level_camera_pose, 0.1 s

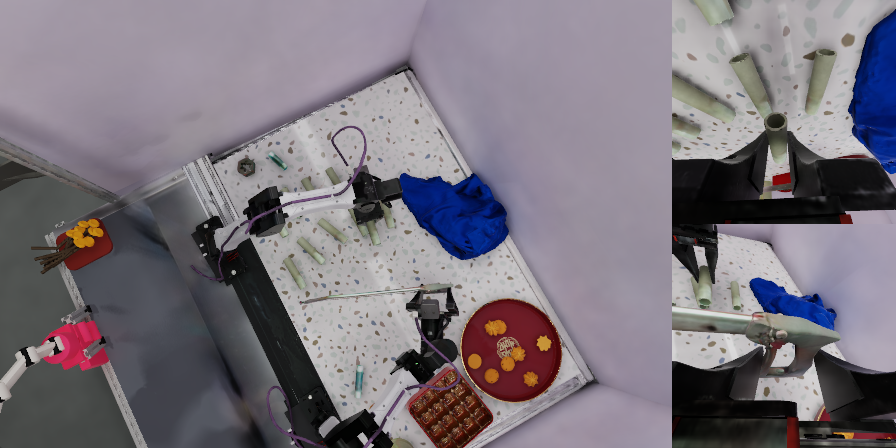R 272 1261 26, 8 16 98, 93 -37 -1, 70. L 102 1351 231, 8 100 2, 96 -8 28, 25. Camera 1434, 0 99 16, 100 0 0
R568815257508516598593463499070 L525838308508600502596492528025

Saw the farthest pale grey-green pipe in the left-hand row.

R568815257508516598593463499030 L529836297513599503596487526000
